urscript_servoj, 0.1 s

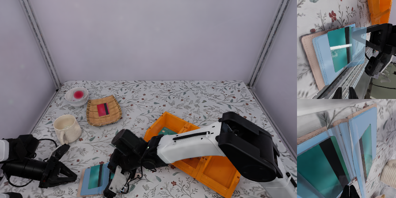R joints 69 131 90 -6 -7 -97, 185 153 30, 13 68 -73, 13 71 69, 0. L joints 7 71 20 -46 60 9, 134 270 66, 5 -87 -50, -1 -50 87, 8. Camera -165 -3 668, 76 3 -65, 3 -100 -2
servoj([1.2109, 2.2883, 1.5678, -0.0967, -0.1280, -1.6862]) # right
rq_move(255) # right
servoj([0.1216, 1.2401, 0.3527, -0.7966, 1.0426, 0.1512]) # left
rq_move(232) # left

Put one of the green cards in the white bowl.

servoj([1.2063, 2.3148, 1.5567, -0.0943, -0.1262, -1.6946]) # right
servoj([0.0465, 1.2205, 0.3808, -0.7508, 0.9976, 0.2706]) # left
rq_move(202) # left
